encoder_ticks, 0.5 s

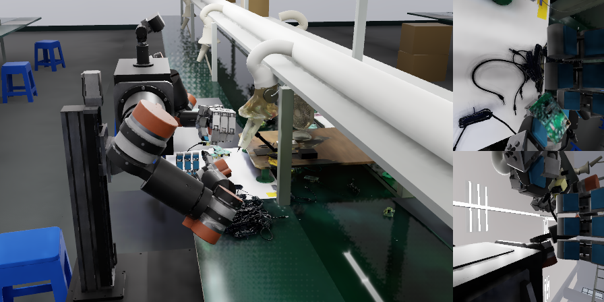R joints 144 -84 -11 97 -150 16 -154, 194 48 164, 9 48 87, 57 -74 35, 35, tips -99 -65 136, -99 -110 135, -74 -129 133, -48 -144 129. L joints -110 -59 -49 106 -129 -45 -102, 241 130 177, -16 -25 -96, 52 -85 13, 8, tips -99 71 132, -97 111 133, -52 94 101, -26 108 91. Camera 42 -1768 838, 13 93 -34, 99 -14 0
3691,1087,1918,3149,341,2227,292,35,-99,-65,136,-99,-110,135,-74,-129,133,-48,-144,129,801,1375,1495,3258,583,1535,885,8,-99,71,132,-97,111,133,-52,94,101,-26,108,91

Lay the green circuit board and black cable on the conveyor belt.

3690,1099,1920,3164,340,2230,290,38,-99,-65,136,-98,-110,135,-74,-129,133,-48,-144,129,793,1383,1506,3262,570,1545,892,7,-99,71,132,-96,111,133,-52,94,101,-26,107,91
